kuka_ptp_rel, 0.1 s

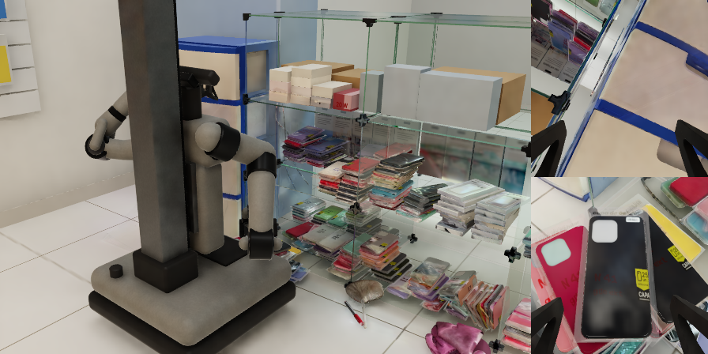R joints 29 40 -37 -141 -5 45 -1, 294 8 178, 55 48 -68, 67 -74 2, 88. L joints 43 71 125 -141 29 -37 -90, 283 244 637, 77 -1 -64, -31 86 -40, 90. Camera -1043 -1102 1031, 73 59 -34, 63 -78 0

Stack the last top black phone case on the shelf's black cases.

R: PTP_REL {A1 0.16, A2 0.05, A3 0.14, A4 0.77, A5 -0.09, A6 -0.82, A7 -0.06}
R: GRIP(90.0)
L: GRIP(89.4)
